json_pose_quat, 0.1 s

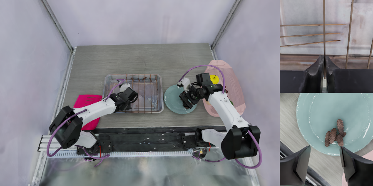R 221 -254 102, 32 36 -87, 74 -67 0, 60. L 231 121 58, 53 -1 -85, -4 -100 -1, 2. Camera -154 37 941, 47 -1 -88, -5 -100 -1
{"right": {"position": [0.221, -0.254, 0.102], "rotation": [0.103, -0.885, -0.391, -0.229], "gripper": 0.060}, "left": {"position": [0.231, 0.121, 0.058], "rotation": [0.001, -0.961, 0.024, -0.275], "gripper": 0.002}}

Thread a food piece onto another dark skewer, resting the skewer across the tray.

{"right": {"position": [0.223, -0.254, 0.101], "rotation": [0.097, -0.887, -0.392, -0.223], "gripper": 0.040}, "left": {"gripper": 0.018}}
